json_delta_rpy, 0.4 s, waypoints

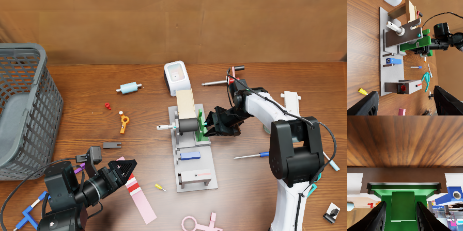R 402 -85 51, -7 65 -75, -100 -8 1, 35. L 219 170 203, 62 -64 -45, 4 -54 84, 60. Camera 20 36 866, 48 0 -88, -2 -100 -1

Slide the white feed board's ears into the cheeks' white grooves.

{"right": {"position": {"x": -1.5, "y": -12.5, "z": 16.6}, "rotation": {"roll": 0.0, "pitch": 0.4, "yaw": 0.0}, "grip": 0.73}, "left": {"position": {"x": -0.1, "y": -0.2, "z": 0.1}, "rotation": {"roll": -0.1, "pitch": 0.0, "yaw": -0.1}, "grip": 0.60}}
